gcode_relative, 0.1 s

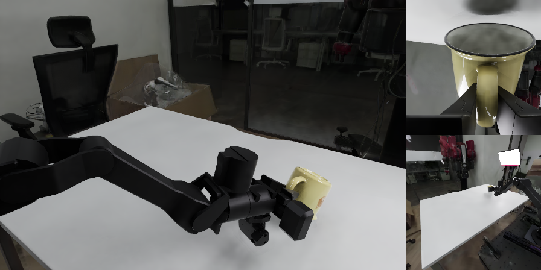R 606 -375 91, 86 -45 -24, 47 88 3, 9. Camera 98 -471 451, 77 48 -42, 52 -85 -2

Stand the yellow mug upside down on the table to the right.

G91 G1 X-1.6 Y-0.1 Z-4.9 A0.3 B-0.3 C-0.5 S1.4
